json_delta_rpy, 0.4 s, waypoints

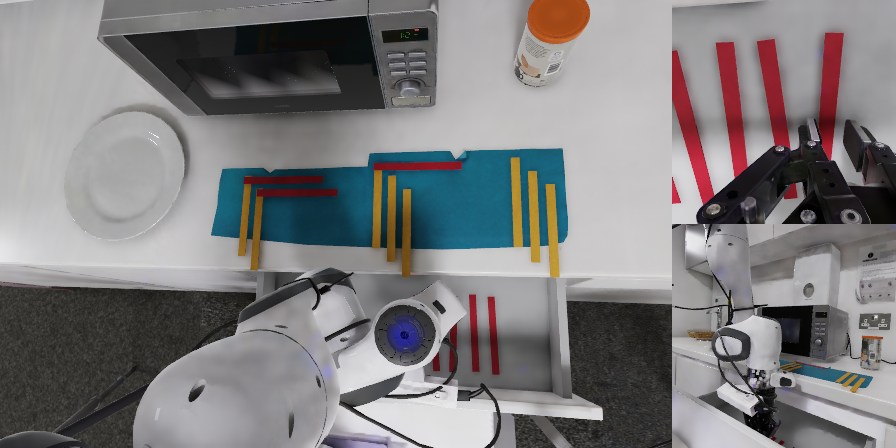R 279 -165 -173, 0 1 -100, 5 100 1, 26. Camera 293 -198 714, 20 21 -96, 5 -98 -20

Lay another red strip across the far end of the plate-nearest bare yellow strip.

{"arm": {"position": {"x": 0.4, "y": -2.4, "z": -11.7}, "rotation": {"roll": 0.0, "pitch": 0.1, "yaw": 0.1}, "grip": 0.30}}
